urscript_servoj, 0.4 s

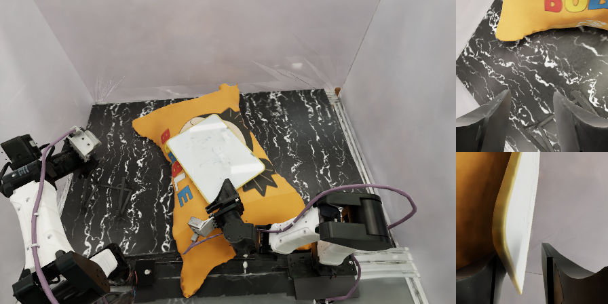R joints 82 88 24 52 58 -85, 202 -27 166, 91 40 -11, 6 14 99, 35. L joints 32 60 60 -46 54 70, 285 345 257, 77 -48 -43, -64 -63 -44, 42. Camera -166 -36 882, 57 0 -82, -4 -100 -3
servoj([1.4315, 1.5299, 0.4118, 0.9096, 1.0096, -1.4904]) # right
rq_move(154) # right
servoj([0.5643, 1.0554, 1.0405, -0.8063, 0.9478, 1.2215]) # left
rq_move(136) # left

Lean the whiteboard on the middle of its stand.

servoj([1.4314, 1.5299, 0.4127, 0.9096, 1.0096, -1.4904]) # right
rq_move(152) # right
servoj([0.5513, 1.0441, 1.0570, -0.8086, 0.9779, 1.2381]) # left
